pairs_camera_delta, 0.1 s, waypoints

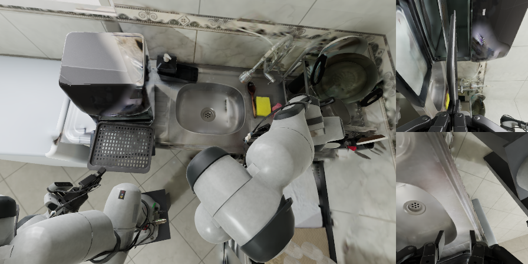R 250 38 857, -62 16 77, -34 83 -45, 40. L -412 167 782, 63 -73 28, 12 -26 -96, 4. Camera 1014, 8 -26 -96

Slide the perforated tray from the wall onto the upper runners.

R: position x=+0 y=+0 z=+2 rotation rx=-0.3 ry=+0.2 rz=-0.2 grip=-1 | L: position x=-24 y=-7 z=-4 rotation rx=+1.8 ry=+0.6 rz=-3.8 grip=-4
